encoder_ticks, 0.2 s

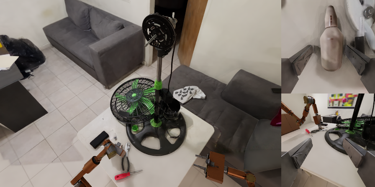R joints 125 -60 -70 -107 101 71 -59, 598 -272 177, 30 93 -21, 95 -30 1, 50. L joints 20 82 -64 -103 -24 118 -28, 663 262 20, 16 -7 -99, -41 -91 0, 52. Base. Head 0 60. Camera 297 35 1187, 63 7 -78, 9 -100 -2
3474,1363,1255,832,3196,2855,1373,50,2277,2980,1323,875,1774,3389,1729,52,0,0,2048,2048,2732

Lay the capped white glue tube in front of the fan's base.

3474,1363,1255,832,3196,2855,1373,51,2279,2980,1324,875,1776,3384,1729,52,0,0,2048,2048,2730
